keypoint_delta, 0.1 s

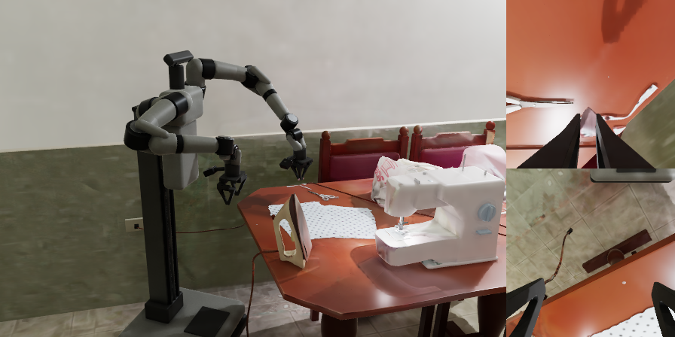R -77 696 1596, -2 100 1, 34 0 94, 89. L 208 746 1931, 6 100 3, -68 2 73, 13. Camera 818, 0 34 94, 100 0 0

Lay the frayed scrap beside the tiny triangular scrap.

L515505513501500501500501515
